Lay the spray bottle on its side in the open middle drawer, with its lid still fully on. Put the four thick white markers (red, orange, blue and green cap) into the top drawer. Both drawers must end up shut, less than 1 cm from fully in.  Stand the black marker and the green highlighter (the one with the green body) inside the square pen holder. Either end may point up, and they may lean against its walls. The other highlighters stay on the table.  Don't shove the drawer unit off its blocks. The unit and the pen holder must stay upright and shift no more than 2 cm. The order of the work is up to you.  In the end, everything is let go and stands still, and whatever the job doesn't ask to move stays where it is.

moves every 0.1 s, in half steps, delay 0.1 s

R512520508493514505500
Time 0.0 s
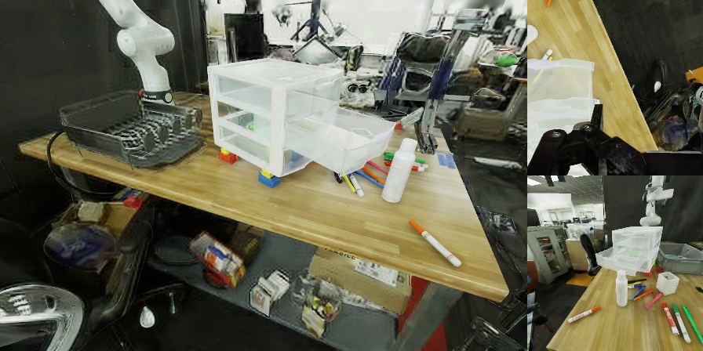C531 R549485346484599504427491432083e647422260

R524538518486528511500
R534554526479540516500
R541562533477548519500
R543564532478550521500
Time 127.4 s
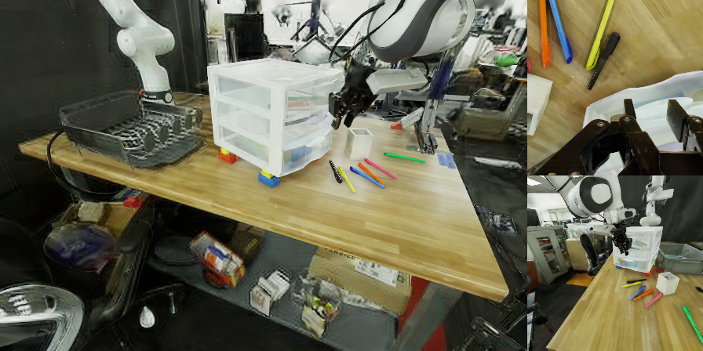C531 R556561412488596525408499460031e612437310

R535602501505532497500
R535608501505532497500
R535606503505532497500
R535602503505532497500
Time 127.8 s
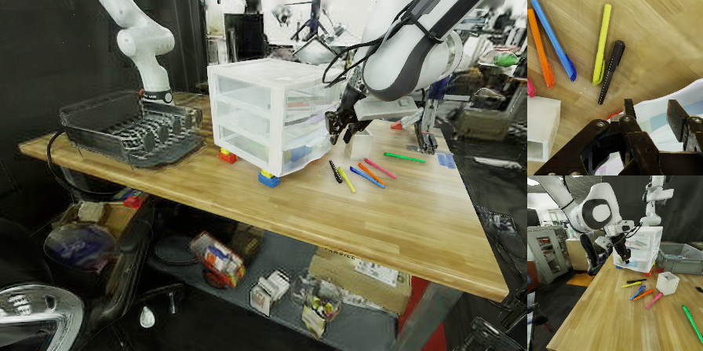C531 R557575414492595531403499478031e604443313

R534594506505528497500
R532582508505524497500
R529570511504520497500
R527560511504516497500
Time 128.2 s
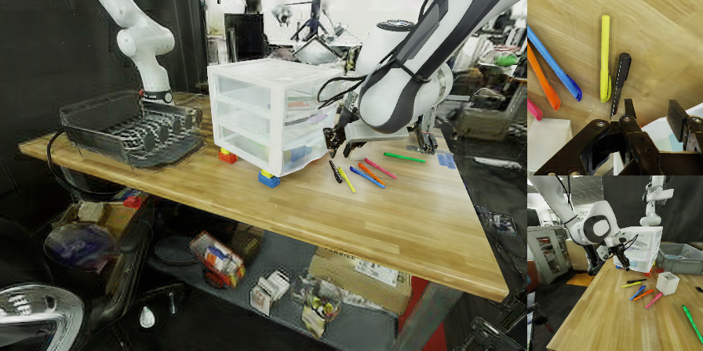C531 R559585414495594535401499490031e597449315

R527552511502514498500
R526548509501512496500
R526544507499512496500
R525544505499510496500
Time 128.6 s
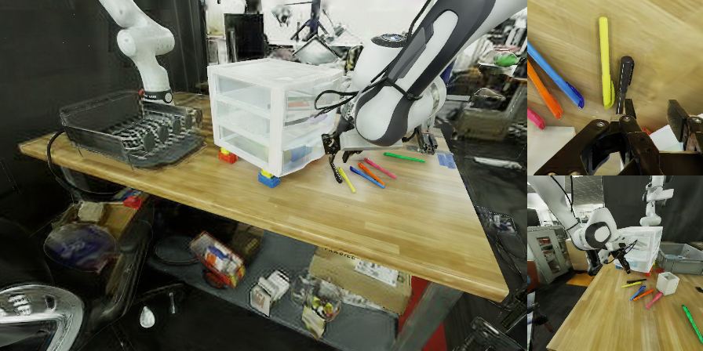C531 R559588416497593537400499495031e594453315

R525544503501510496500
R527542503501510496500
R529538500499508496500
R526532499499506496500
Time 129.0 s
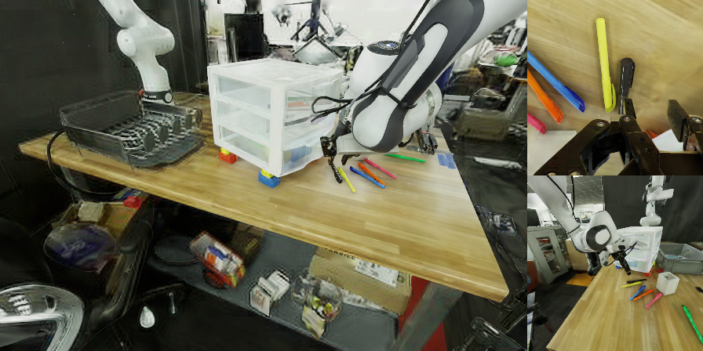C531 R559591417498592538400499498031e592455315

R529526500497504496500
R529524500497504496500
R528524498497504496500
R526522497
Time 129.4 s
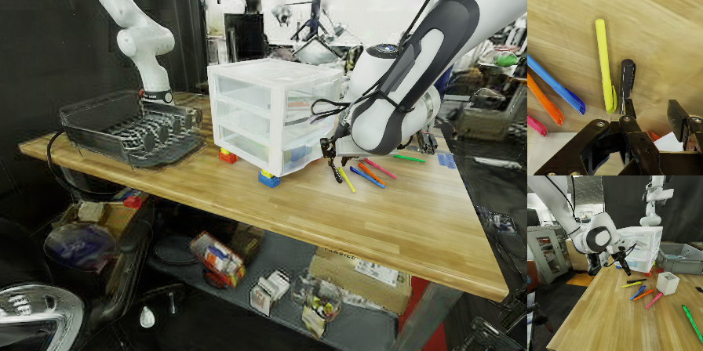C531 R560592417498592538400499499031e591456316

R520518496
R511510496
R504502497
hold
